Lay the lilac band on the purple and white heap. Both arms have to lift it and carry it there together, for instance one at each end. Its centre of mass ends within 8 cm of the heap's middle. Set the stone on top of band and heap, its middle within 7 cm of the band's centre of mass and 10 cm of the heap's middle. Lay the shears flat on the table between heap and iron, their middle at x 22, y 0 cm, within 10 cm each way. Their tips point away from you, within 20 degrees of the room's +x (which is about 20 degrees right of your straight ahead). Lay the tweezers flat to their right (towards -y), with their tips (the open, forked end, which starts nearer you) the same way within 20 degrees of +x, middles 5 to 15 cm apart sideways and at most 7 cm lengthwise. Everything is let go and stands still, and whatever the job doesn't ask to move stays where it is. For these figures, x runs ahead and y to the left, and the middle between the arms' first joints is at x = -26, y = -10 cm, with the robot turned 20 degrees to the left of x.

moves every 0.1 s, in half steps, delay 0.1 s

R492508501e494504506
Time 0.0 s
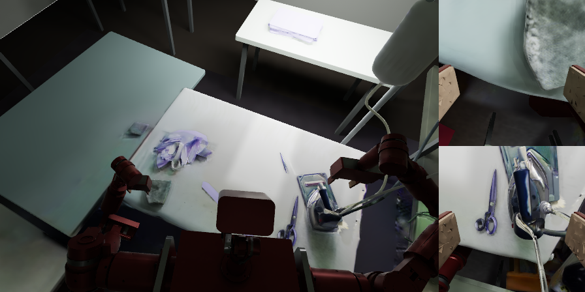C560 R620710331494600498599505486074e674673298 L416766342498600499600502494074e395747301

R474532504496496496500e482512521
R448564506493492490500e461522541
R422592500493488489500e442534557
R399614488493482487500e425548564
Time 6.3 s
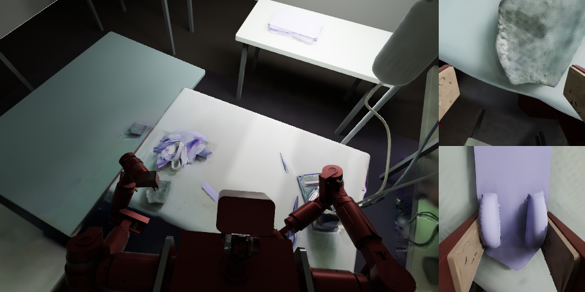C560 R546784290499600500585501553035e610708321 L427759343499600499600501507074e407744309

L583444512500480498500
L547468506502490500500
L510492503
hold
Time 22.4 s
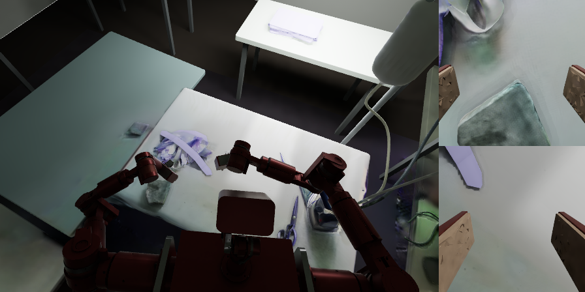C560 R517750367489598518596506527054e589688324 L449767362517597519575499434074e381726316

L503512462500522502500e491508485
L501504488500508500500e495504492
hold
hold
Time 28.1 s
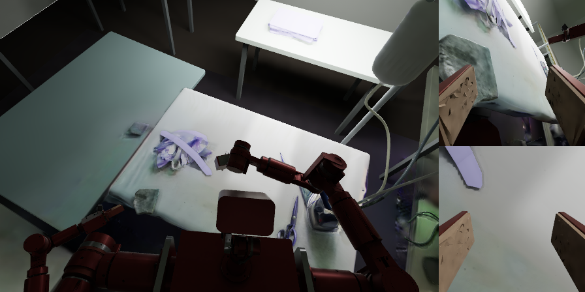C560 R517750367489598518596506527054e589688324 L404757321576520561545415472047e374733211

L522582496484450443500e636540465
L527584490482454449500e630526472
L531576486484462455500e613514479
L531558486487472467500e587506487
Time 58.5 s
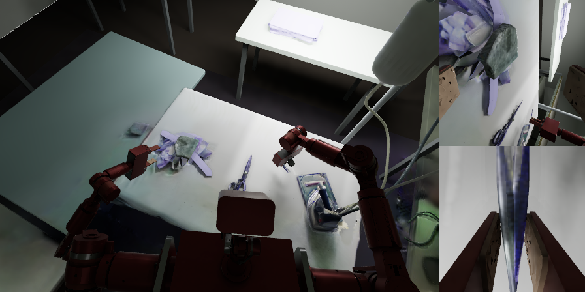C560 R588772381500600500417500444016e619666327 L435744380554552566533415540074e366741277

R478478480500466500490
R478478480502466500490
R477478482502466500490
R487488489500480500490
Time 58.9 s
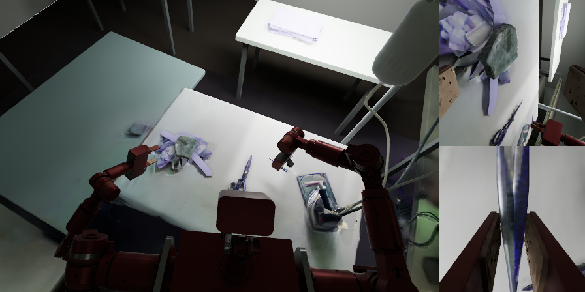C560 R582767377500600500435500424016e620661326 L435744380554552566533415540074e366741277

R498496498
hold
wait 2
R498502498500498500490e500502500
R498504496500490500490e500504500
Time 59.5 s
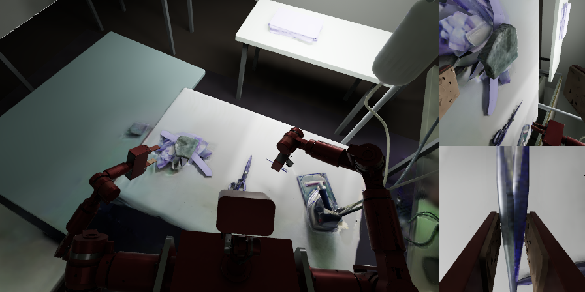C560 R581766376500600501440500420016e620660326 L435744380554552566533415540074e366741277

R496506496500482500490e498504500
R491512493500474500490e496508502
R489516489498466498490e496512502
R489518487498460498490e496514502
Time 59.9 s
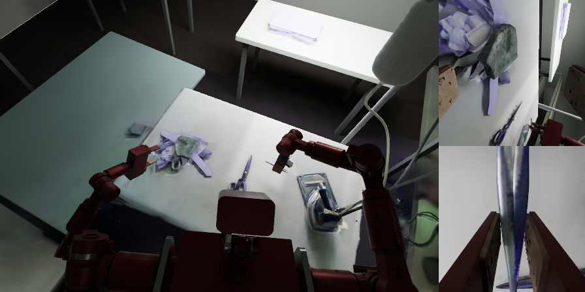C560 R580769375500600500458500409016e620662326 L435744380554552566533415540074e366741277

R485520487500454500490e498514502
R483520485500448500490e496514502
R483520483498446498490e496516502
R480522481498444500490e494518502
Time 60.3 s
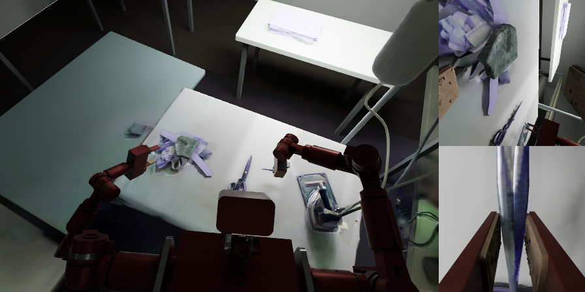C560 R577772372501600500491500400015e619665326 L435744380554552566533415540074e366741277

R480524481500442500490e496516502
R480522481500442500490e496518502
R478522480498442500490e496518502
R479520482500442500490e494518502
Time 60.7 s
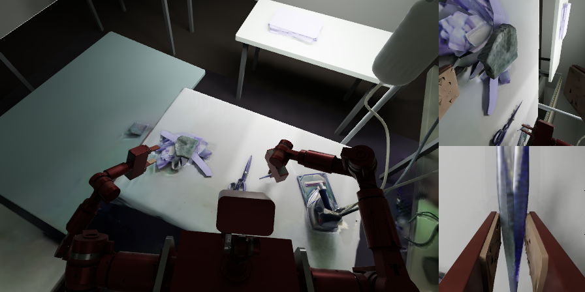C560 R572778367501600499541499409015e618669327 L435744380554552566533415540074e366741277

R479518482500444502490e496516502
R479518484500448502490e496516502
R481516485500454502490e494516500
R483514485500458500490e496514500
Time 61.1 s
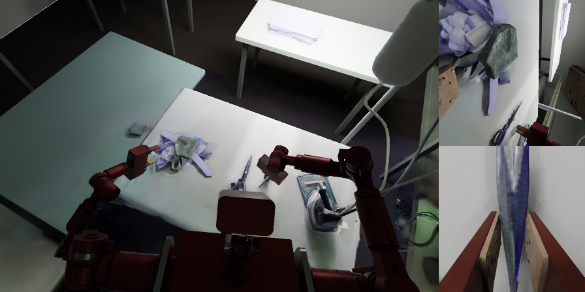C560 R568781364500600500571500430015e617672327 L435744380554552566533415540074e366741277

R485512487500464500490e494512500
R487508489500472502490e496508500
R491506493500480500490e498506500
R496504496500488500490e498506500
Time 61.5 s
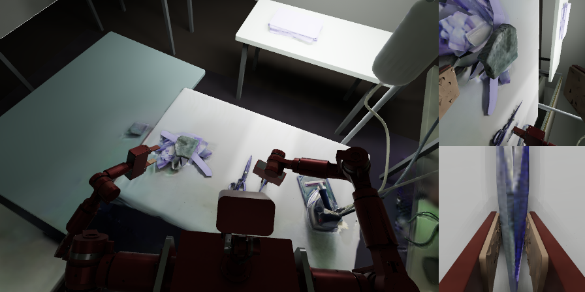C560 R565784362499600500587500450015e617674327 L435744380554552566533415540074e366741277

Re500502500
hold
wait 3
R500500500500500500515
R500500500500500500515
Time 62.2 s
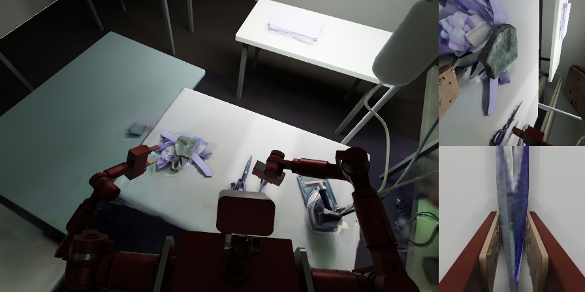C560 R565784361499600500589500454025e616675327 L435744380554552566533415540074e366741277

hold
hold
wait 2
R508464495
R513430491
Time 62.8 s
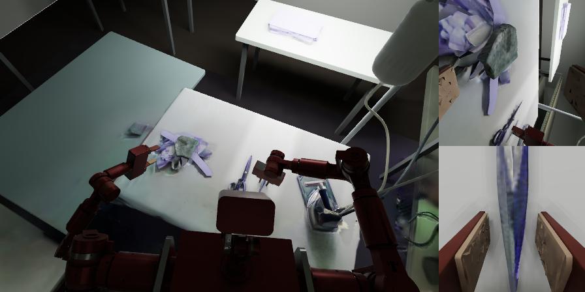C560 R564781360499600499589501455031e619671327 L435744380554552566533415540074e366741277

R540428473
R565436453
R574438450
R572440448
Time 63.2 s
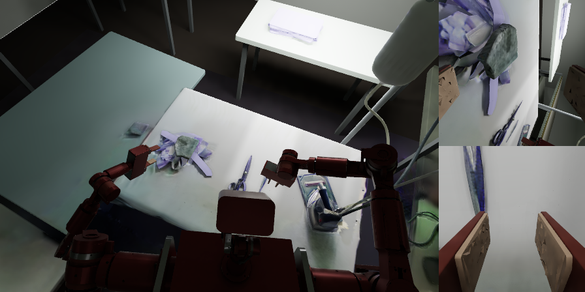C560 R574768353499600500589500455030e628660324 L435744380554552566533415540074e366741277

R540466471
R510492497
hold
hold
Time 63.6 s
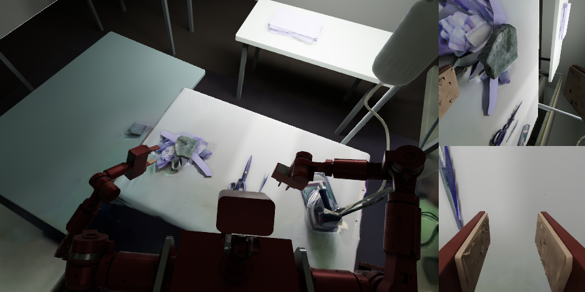C560 R582762348499600500589500454030e637653320 L435744380554552566533415540074e366741277

hold
hold
hold
hold
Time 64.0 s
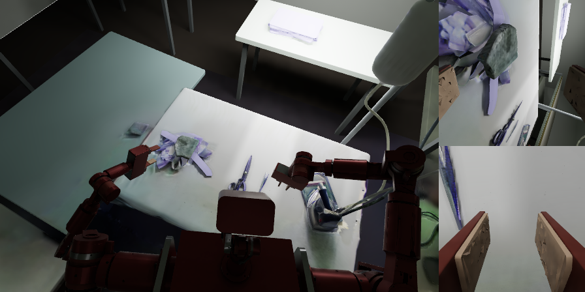C560 R582762348499600500589500454030e637653320 L435744380554552566533415540074e366741277

hold
hold
hold
hold
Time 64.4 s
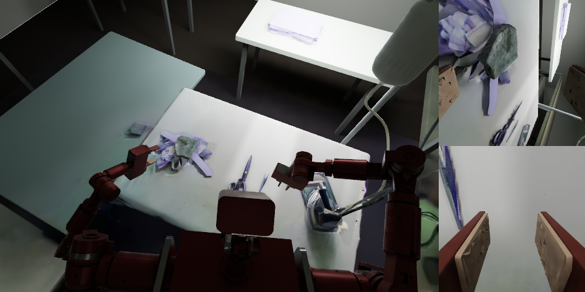C560 R582762348499600500589500454030e637653320 L435744380554552566533415540074e366741277

hold
hold
hold
hold
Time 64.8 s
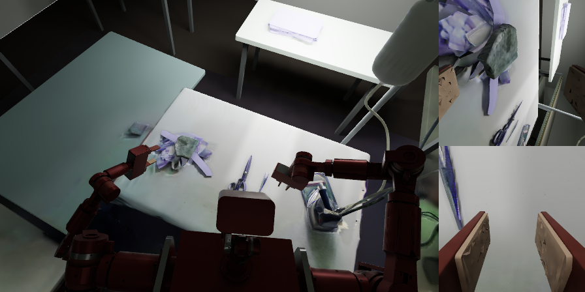C560 R582762348499600500589500454030e637653320 L435744380554552566533415540074e366741277

done
